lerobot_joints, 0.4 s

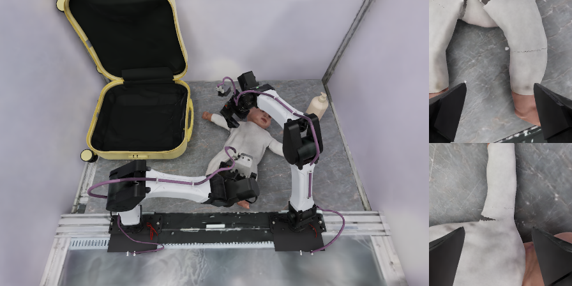R joints 21 119 99 -42 -21 -32, 436 -84 97, 28 50 -82, 86 -50 -2, 87. L joints -83 102 67 -25 -42 -48, 145 -81 88, 71 -29 -64, -39 -92 -1, 82. Camera -181 -8 937, 50 1 -86, 0 -100 -1
{"right_j1.pos": 21.2, "right_j2.pos": 118.7, "right_j3.pos": 99.3, "right_j4.pos": -42.0, "right_j5.pos": -21.0, "right_j6.pos": -32.4, "right_grip.pos": 99, "left_j1.pos": -82.8, "left_j2.pos": 101.5, "left_j3.pos": 67.2, "left_j4.pos": -24.8, "left_j5.pos": -42.3, "left_j6.pos": -47.7, "left_grip.pos": 94}

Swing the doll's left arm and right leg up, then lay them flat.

{"right_j1.pos": 14.2, "right_j2.pos": 101.6, "right_j3.pos": 81.9, "right_j4.pos": -34.2, "right_j5.pos": -30.9, "right_j6.pos": -37.2, "right_grip.pos": 100, "left_j1.pos": -78.5, "left_j2.pos": 92.3, "left_j3.pos": 60.4, "left_j4.pos": -25.3, "left_j5.pos": -38.3, "left_j6.pos": -43.2, "left_grip.pos": 95}
